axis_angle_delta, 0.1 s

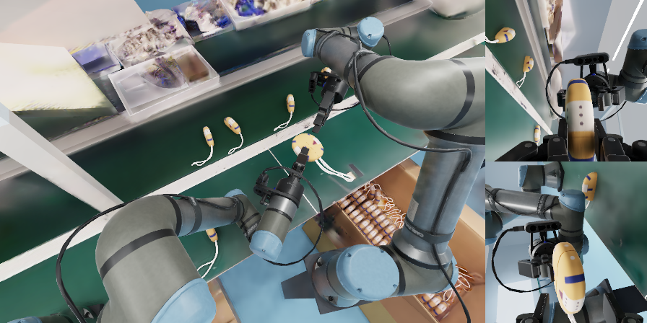R 425 -417 226, -73 62 -28, 16 -25 -96, 52. L 341 -349 213, 81 -59 0, 0 0 100, 26. Camera 0 -92 822, 50 -10 -86, -19 -98 0

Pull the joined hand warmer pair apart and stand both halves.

right position: -0.1 -1.0 -1.2; rotation: 0.78 0.55 0.30 13.5; gripper: 5.3
left position: 0.0 0.0 0.0; gripper: 0.0
